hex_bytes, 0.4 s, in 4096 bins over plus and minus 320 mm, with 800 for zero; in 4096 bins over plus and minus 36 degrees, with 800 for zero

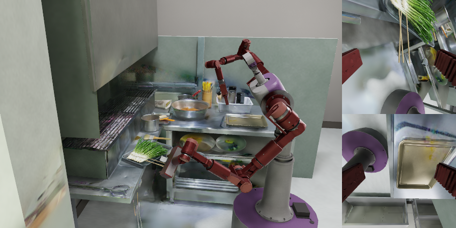R 421 690 2176, 30 95 -2, 8 -1 100, 92. L -31 826 1454, -32 55 77, 42 -64 64, 92. Base. Camera 897, 0 34 94, 100 0 0

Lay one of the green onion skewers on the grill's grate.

8008008008008008000008027FD7FD75995473CAD78017FF7FD
